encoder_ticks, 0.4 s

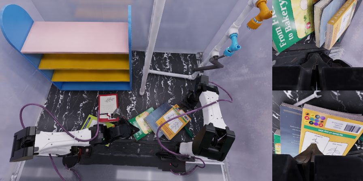R joints -12 88 68 -65 -8 26, 258 -320 108, 13 11 -99, -60 -78 -17, 0. L joints -77 77 45 -15 -21 -106, 115 -58 124, 49 -55 -67, 39 -55 74, 0. Camera -28 -41 903, 44 0 -90, 4 -100 2
1912,3049,2824,1313,1952,2348,0,1177,2926,2565,1882,1813,845,0

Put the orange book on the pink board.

1843,3143,2895,1274,1937,2315,0,1127,3050,2646,2014,1737,809,0
